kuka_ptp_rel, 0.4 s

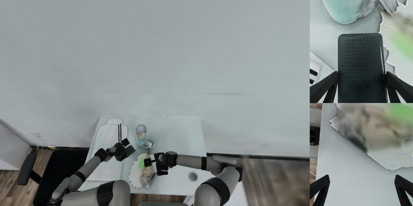R joints -49 38 -76 -127 1 62 -48, 309 -4 126, -4 25 -97, 99 10 -2, 89. L joints -10 77 -25 -118 34 29 -33, 443 219 93, 28 -48 -83, -86 -52 1, 64. Camera -60 14 1180, 66 -2 -75, -6 -100 -3

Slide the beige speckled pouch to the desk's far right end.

R: PTP_REL {A1 5.84, A2 -19.83, A3 -0.22, A4 15.61, A5 -3.32, A6 -1.25, A7 0.15}
L: PTP_REL {A1 -5.55, A2 -11.15, A3 2.85, A4 15.87, A5 -10.31, A6 -1.90, A7 -13.40}
L: GRIP(23.0)
